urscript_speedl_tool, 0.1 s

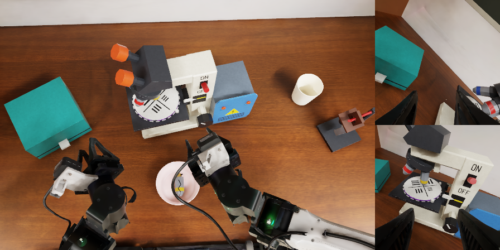R 34 656 227, -43 21 88, 87 -18 47, 51. L -218 683 212, -42 16 89, 66 -62 42, 45. Camera 888, 1 93 37, 100 -1 0

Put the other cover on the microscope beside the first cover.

halt
